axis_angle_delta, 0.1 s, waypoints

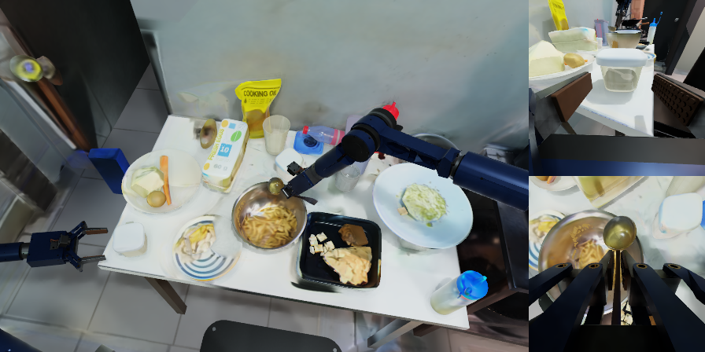R 512 18 145, 19 39 -90, 79 -60 -9, 9. L 320 497 49, 34 -92 -20, -94 -35 -1, 73. Camera 17 -1 931, 56 9 -82, 16 -99 0

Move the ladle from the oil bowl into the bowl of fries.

right position: -5.6 4.3 -3.2; rotation: 0.24 0.24 0.94 4.3; gripper: 0.3
left position: 0.0 0.0 0.0; rotation: 0.59 0.77 0.23 0.2; gripper: 7.5
